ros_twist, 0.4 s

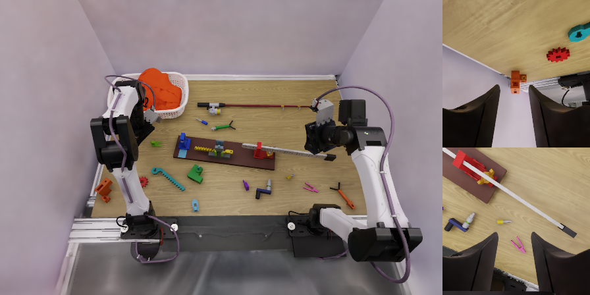R 239 -275 214, 56 27 -78, 42 -91 -1, 43. L 300 391 105, -23 17 -96, -55 -83 -1, 39. Camera -183 49 938, 49 -1 -87, -1 -100 1

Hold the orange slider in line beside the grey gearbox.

right_twist: {linear: {x: 0.001, y: -0.001, z: 0.000}, angular: {x: 0.00, y: -0.01, z: 0.00}}
right_gripper: {position: 0.043}
left_twist: {linear: {x: -0.092, y: 0.067, z: -0.039}, angular: {x: 0.11, y: 0.22, z: 0.01}}
left_gripper: {position: 0.040}
